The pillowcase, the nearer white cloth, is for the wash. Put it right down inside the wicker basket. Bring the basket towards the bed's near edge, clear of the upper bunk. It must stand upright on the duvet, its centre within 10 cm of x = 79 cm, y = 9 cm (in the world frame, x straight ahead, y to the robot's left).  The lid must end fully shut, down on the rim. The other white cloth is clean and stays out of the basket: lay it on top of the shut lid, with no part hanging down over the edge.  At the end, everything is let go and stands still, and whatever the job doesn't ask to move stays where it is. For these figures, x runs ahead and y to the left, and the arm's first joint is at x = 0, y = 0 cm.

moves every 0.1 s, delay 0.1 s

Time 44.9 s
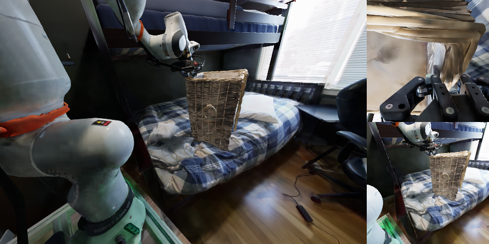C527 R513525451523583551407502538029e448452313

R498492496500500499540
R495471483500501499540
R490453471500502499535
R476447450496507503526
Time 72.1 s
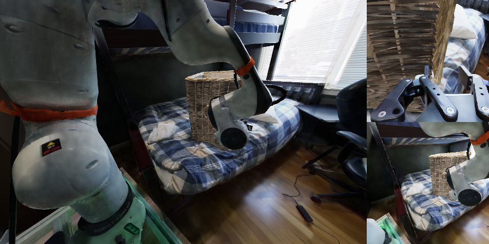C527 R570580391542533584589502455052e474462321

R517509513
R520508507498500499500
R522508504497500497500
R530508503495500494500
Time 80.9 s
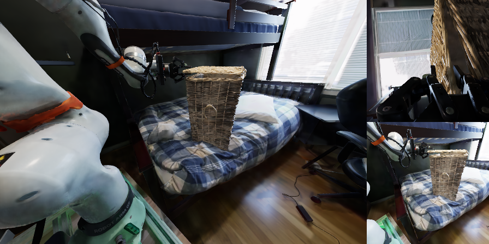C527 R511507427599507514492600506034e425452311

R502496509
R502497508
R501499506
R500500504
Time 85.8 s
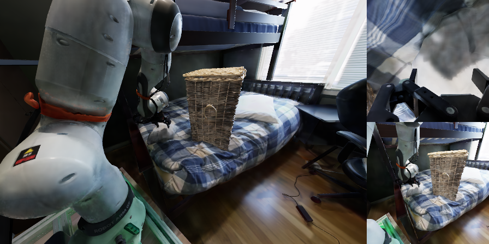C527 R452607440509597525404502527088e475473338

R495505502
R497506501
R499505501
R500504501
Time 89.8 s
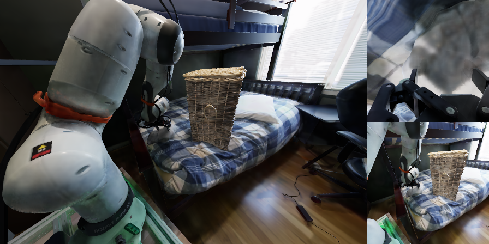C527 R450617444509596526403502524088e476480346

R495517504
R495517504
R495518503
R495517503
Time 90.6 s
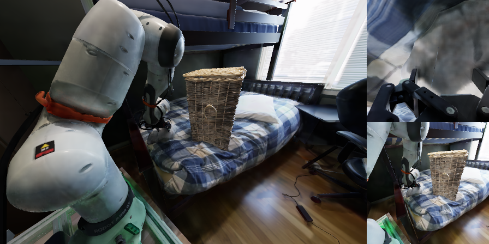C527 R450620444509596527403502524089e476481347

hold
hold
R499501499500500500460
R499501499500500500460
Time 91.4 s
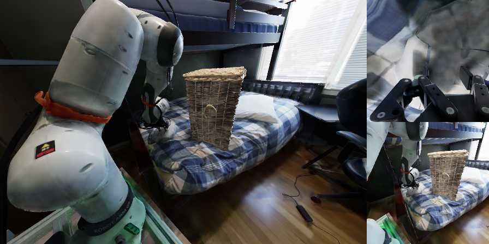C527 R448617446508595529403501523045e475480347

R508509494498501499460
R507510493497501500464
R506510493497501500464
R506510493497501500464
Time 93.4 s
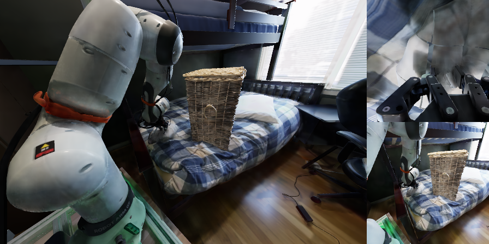C527 R449614447507595529403500525032e475478345

R509433489498499498468
R511420485498499497476
R514411482497499496485
R517408479497498496492
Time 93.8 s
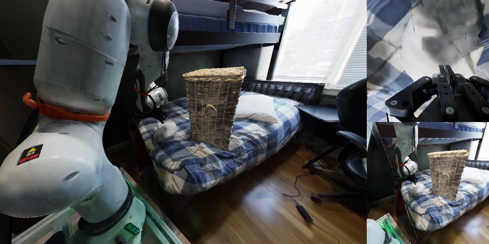C527 R449596448505595530403497525004e472470337

R500500500500500500500
R500500500
R494523499
R491521501499499504500
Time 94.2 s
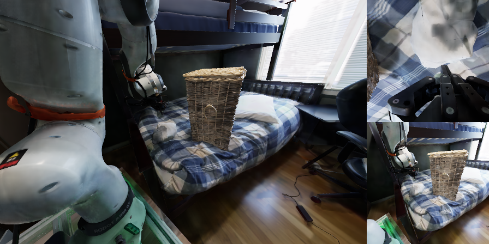C527 R452582448508595530403500526000e465462328

R495513502500499504500
R498507503e515508504
R499504504e513507503
R498503504
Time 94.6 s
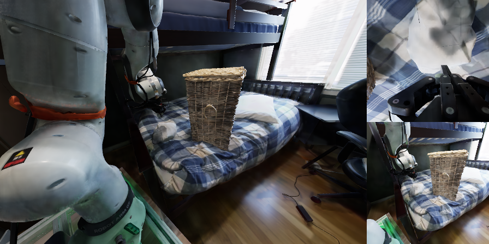C527 R451585447507595530403499525000e467463330

R498501504
R499500504
R499499503
hold
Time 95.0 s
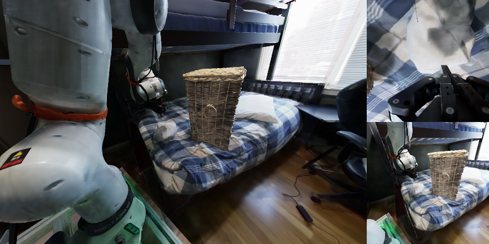C527 R450586448505595530403497525000e469464331

hold
hold
hold
R501500498
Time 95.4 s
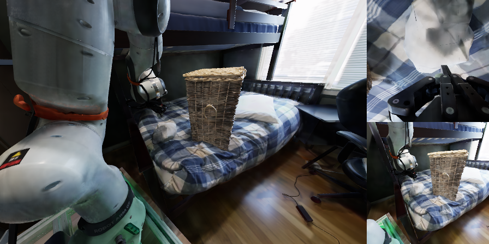C527 R450585449504595530403496525000e470465331

R501500498
R502500498
R503516498497496499540
R505533499495492500540
R506548499493488500540
R505558502492485502540
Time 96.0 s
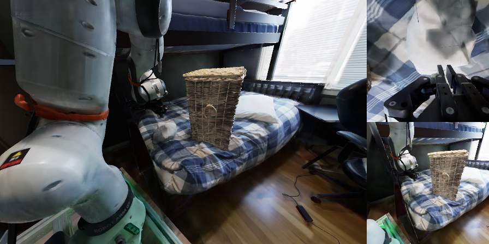C527 R451590447504596528402498521022e473468333

R503561505492485503540
R501561507493486503537
R499557507495490502528e516539533
R497553507497493501518e508534531
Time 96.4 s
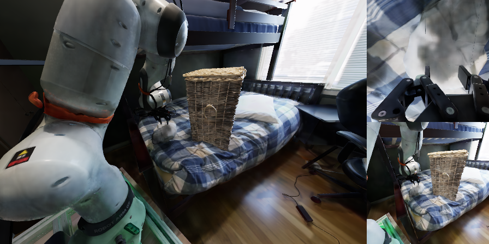C527 R453606447499597522400497509061e480477340

R496545507498495500508
R495538508500496500500
R496532507
R497530506
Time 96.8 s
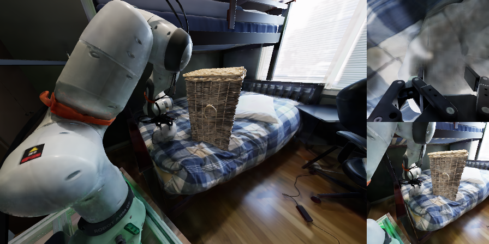C527 R453617447498598520400497505069e482484345

R497530502
R495534498
R493540494
R493547491
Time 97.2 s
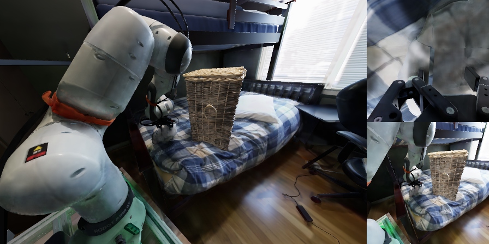C527 R453620448499597522400498504069e482485347

R493546491498501502495
R493544490497501502495
R494542490496500502485e498522518
R496544489495501502489e498523519
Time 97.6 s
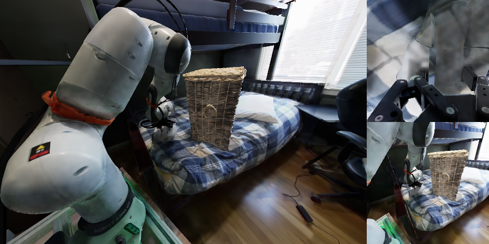C527 R452621449499597525400498504062e481486348

R497544489495501502460
R499546485493501501460e499522518
R498545485493501501460e498521518
R500545484493501501460
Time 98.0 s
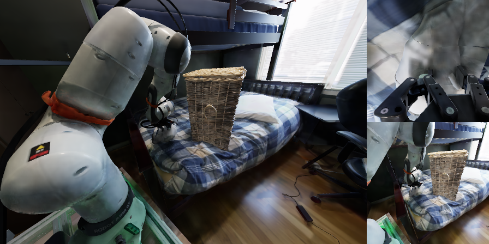C527 R452619450498596527400497504042e481486348

R499544482493501501460e498519517
R499543482493501501460e498519516
R499542482493501501490
R499542482493501501490
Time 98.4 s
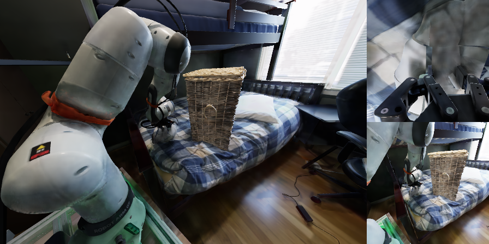C527 R452620450498596527400497504042e481485348

R499542482493501501490
R499542482493501501490
R499542482493501501490
R499542482493501501490
R499542482492501501490
R499542482492501501490
R499542482492501501490
R499542482492501501490
R499542482492501501490
R499542482492501501490
R497535485492501501490
R496528489492501501490
R494522491492501501490
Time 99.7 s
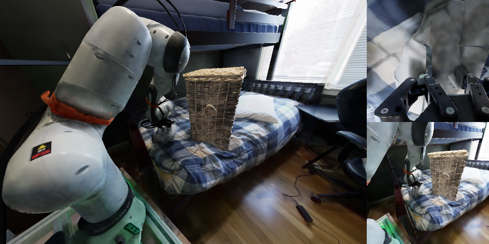C527 R452620450499596527400497504042e480485348

R493516494493501501490
R492511496493500501490
R491507498494500501490
R491503498495500501490
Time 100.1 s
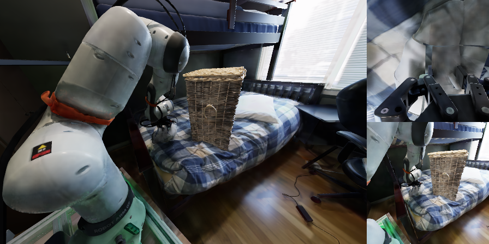C527 R452619450499597524400498505042e480485348

R492498498496500502490
R493493498497499502490
R495487497497499501490
R497482496497499501490
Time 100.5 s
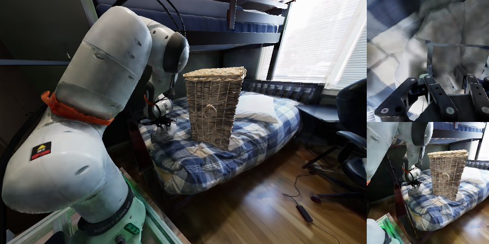C527 R450618450498597523400496506041e480485348

R499478495
R501474495
R502473493
R502479492498498498490
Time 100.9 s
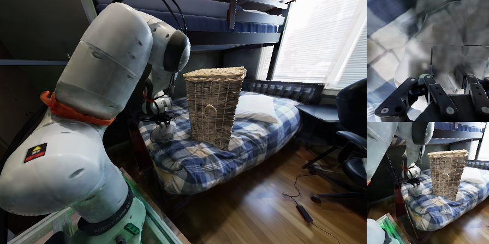C527 R449612452496597523400495506041e480483346

R502487490498498498490
R501493488497499498490
R501497488497499499490
R500497489497499499490
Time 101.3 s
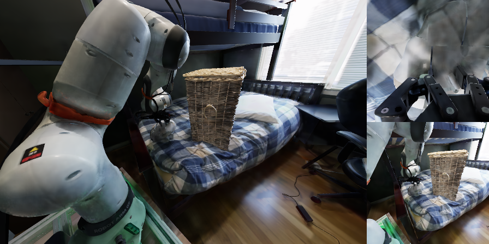C527 R450609452497597523400496506041e480481345

R501496490e491489496
R501496492
R502496494
R502498497
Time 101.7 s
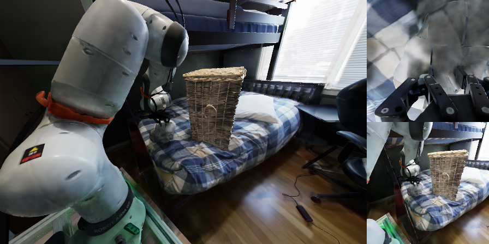C527 R449608449497598521400495505041e479480344

R502500499
R501502501
R500503502
R499502503
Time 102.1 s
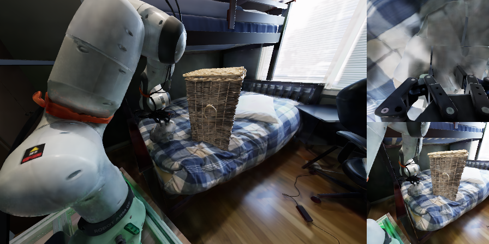C527 R450608448498598520400497505041e478478343

R498501503
R499500504
R499500504
R499500504
R499500504
R499500503
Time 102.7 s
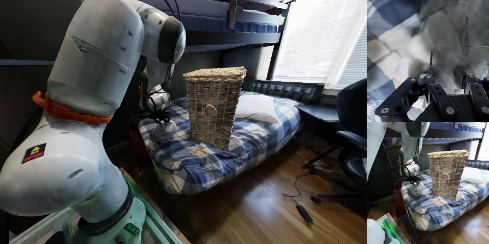C527 R450608449498598520400497505040e477478344

R499501502
R499501501
R499502501
R499502501
R499502501
R499501501
R498501501
R498501501
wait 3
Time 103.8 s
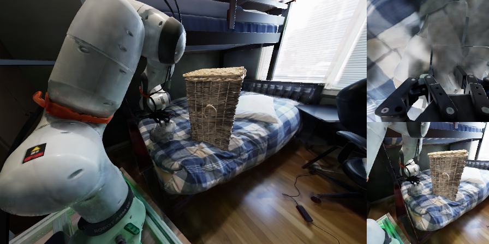C527 R450608449498598520400497505040e478479344

hold
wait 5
R500492499
R500484499
R502469498
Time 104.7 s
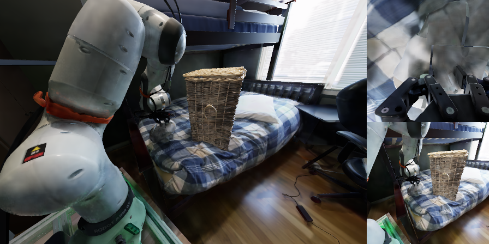C527 R449608450497598521400496505040e478478343

R505455496
R511439491
R516427486498500496490
R518421481498500495490
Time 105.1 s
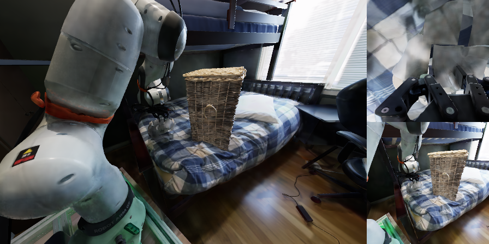C527 R448594453493597523401491505040e477474338

R519420477497500494490
R520423473496500494469e457453452
R521426471495501494478e450456454
R523428471494501493487
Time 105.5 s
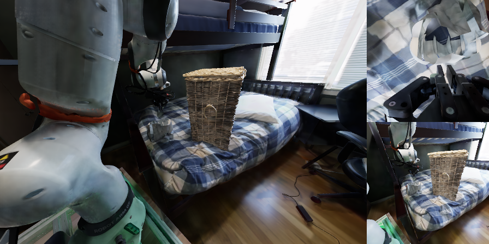C527 R451568452491597524401490506006e472464326

R524428472494502492494
R525427475493503492500
R525428476493504493500
R525428478493504493500e462484478
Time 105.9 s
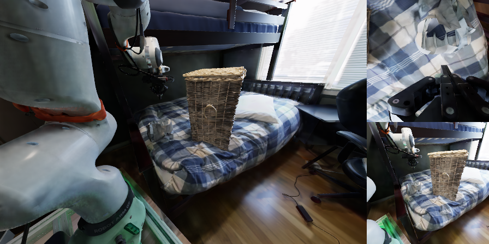C527 R455545448494597522401492508000e462456316

R525429479493504494500e476490483
R524429480493504495500
R523429482493505496500
R522427483493505497500
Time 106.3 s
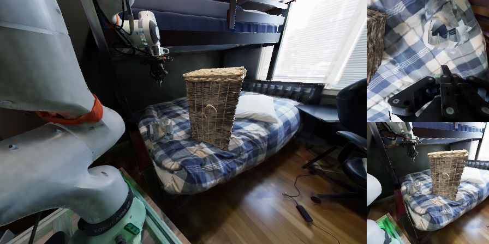C527 R460523444497598518401495511000e457454311

R520425484493505497500
R520423485494505497500
R520425486494505496500e471498518
R517444489495504495500
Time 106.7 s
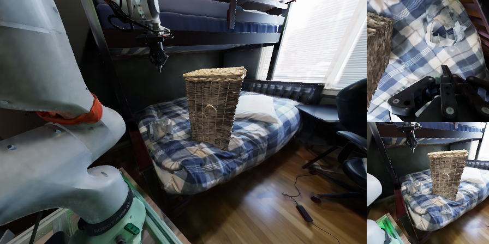C527 R464501441495599515401493515000e456454312

R522444490496505493500
R530440489497507494500
R545442491500509493500
R555449494502511495500
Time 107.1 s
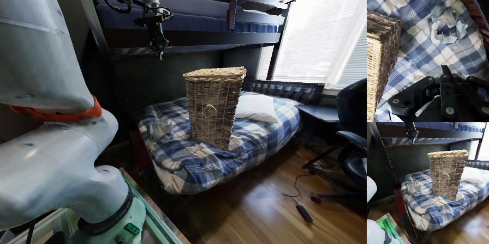C527 R470484440502599515402499519000e455454317

R564465499505512497500
R569479502506512498500
R571489504507513498500
R571494507508513497500
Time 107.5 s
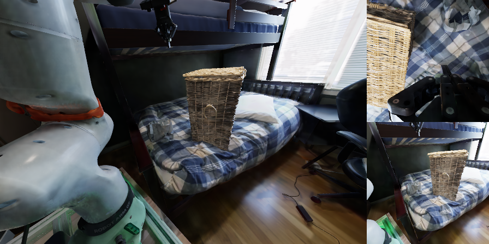C527 R487474441507597521404500528000e460456320

R571495509509513496500
R571495509509513495500
R571495508510513494500e512504500
R571495508510513494500e512505501
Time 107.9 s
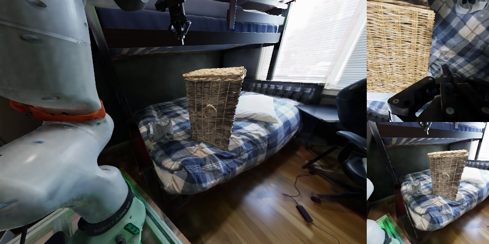C527 R507473445513594531408500538000e465458320

R572495507510513494500
R572495507509513494500
R572495508509512495500
R571496510510512495500
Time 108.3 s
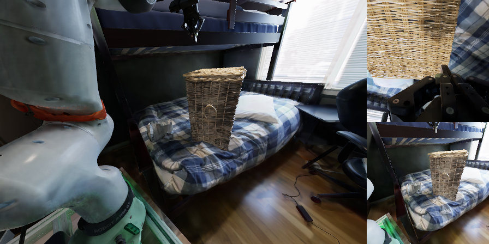C527 R526470447522590539412501548000e469460320

R571497512510512496500
R571497512510512496500
R571497512511512496500
R571496513511512496500
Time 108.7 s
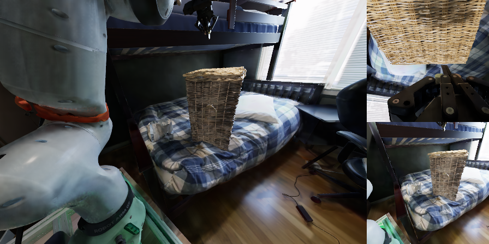C527 R546468451530584545418499557000e475464323

R552498509508509498500
R532500506504506499500
R516501503502504500500
R510500500500503499500
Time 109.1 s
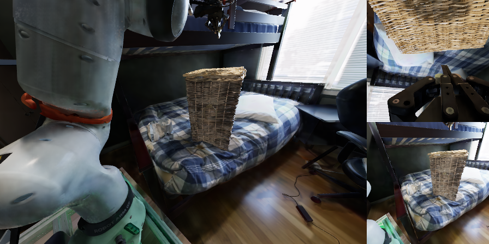C527 R557468453534580549421496561000e480468326

R509500498500503499500
R509501497499503499500
R508503497
R506504498
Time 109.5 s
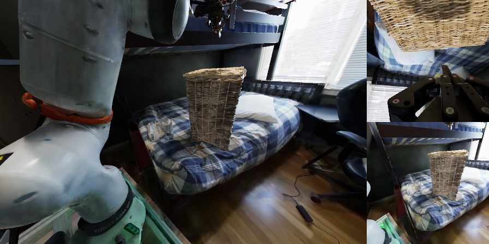C527 R558467453536579549422497562000e480469327

R503503498
R500502498
R499500498
R498500498
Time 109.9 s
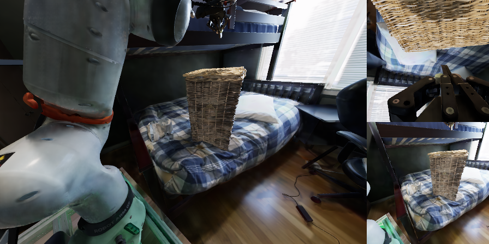C527 R559468453536580549422497563000e481469328

R498499499
hold
hold
hold
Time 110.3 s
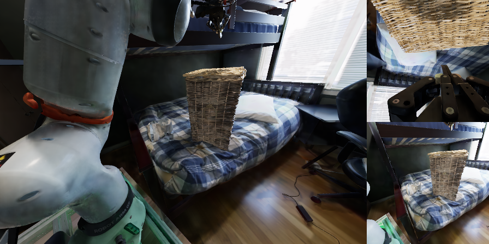C527 R559468453536580548422497563000e480469328

hold
R476510501496496501540
R451519503493492503540
R428527504489489504540
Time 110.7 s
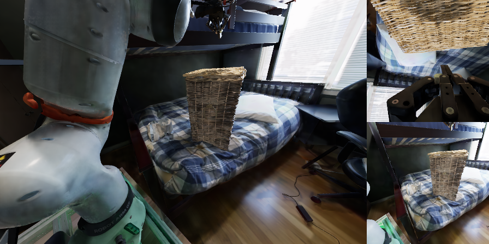C527 R555470454534581548421497561013e479469328

R415531501487487505540
R412532497486487504540
R413533494485486504540
R416535493485486504540
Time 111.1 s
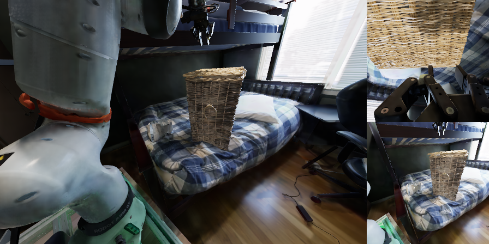C527 R530477458522588542414498551051e475465327

R417536493485486504537
R418537495486486504528e476487497
R418537496486485504518e477490501
R420541495487485503509
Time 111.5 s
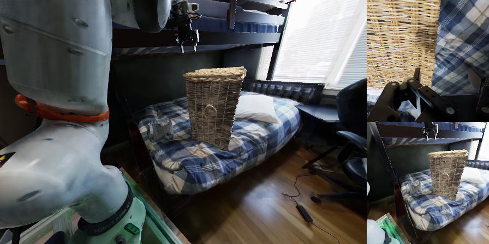C527 R505487459512594532408499539089e470463327

R424544493487485503500
R431551490489486502500
R435558488490486502500
R442565485492486501500
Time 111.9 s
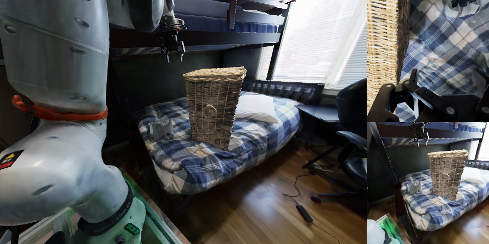C527 R482500459504598521403499526088e466462328

R447570485494486500500
R453575483495486499500
R456578481496487498500e478486484
R458579480496487498500e479488487
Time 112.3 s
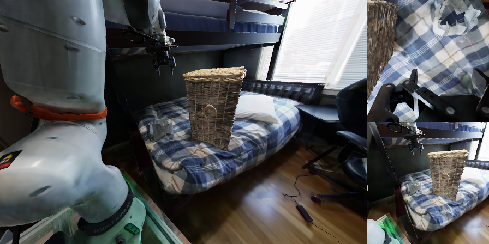C527 R467518458500599516401498514088e465461327

R459579479497487498500
R461578480497488498500
R462578481497488498500
R466579483498489498500
